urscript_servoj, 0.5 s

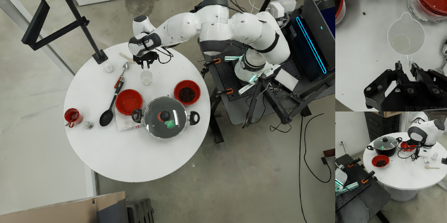R joints 0 48 -30 -106 58 131 36, 552 -230 80, 10 31 -94, 97 -24 2, 26. Camera 626 450 1430, -8 -26 -96, -95 31 0
servoj([0.0064, 0.8318, -0.5198, -1.8514, 1.0160, 2.2850, 0.6276])
rq_move(181)

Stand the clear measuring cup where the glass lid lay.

servoj([-0.0151, 0.8623, -0.5131, -1.8099, 1.0034, 2.2481, 0.6528])
rq_move(254)
